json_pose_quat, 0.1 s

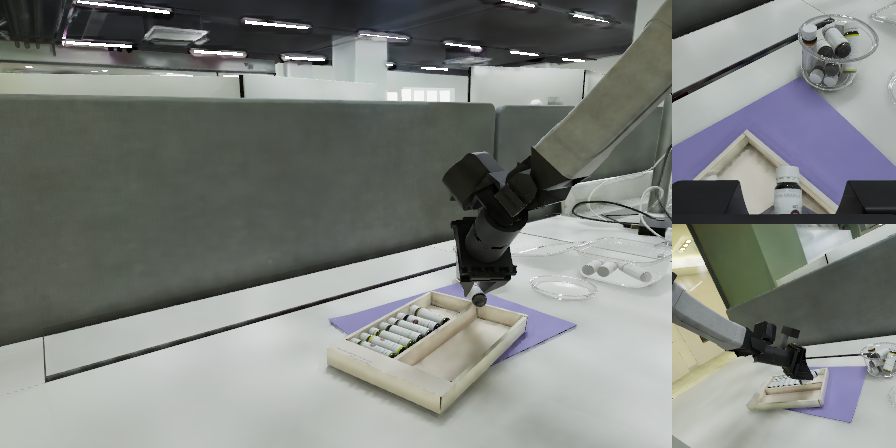R 481 -30 67, 63 -47 -63, -61 -79 -1, 20. Camera 56 535 330, 80 -56 -21, -57 -82 -3
{"arm": {"position": [0.481, -0.030, 0.067], "rotation": [0.133, 0.853, -0.292, 0.412], "gripper": 0.020}}

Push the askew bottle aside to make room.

{"arm": {"position": [0.500, -0.025, 0.083], "rotation": [0.065, 0.875, -0.170, 0.448], "gripper": 0.008}}
